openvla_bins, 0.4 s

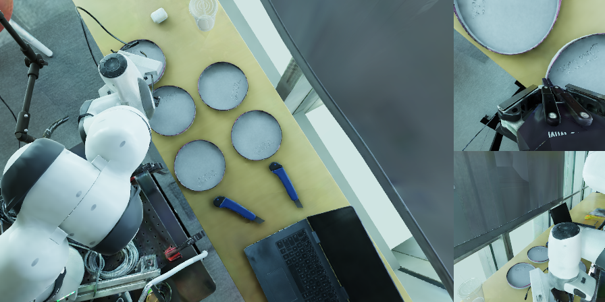R -273 -159 1180, -1 13 99, 96 26 -3, 3. Camera 1185, 0 -14 -99

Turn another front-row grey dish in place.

128 128 128 128 128 128 0
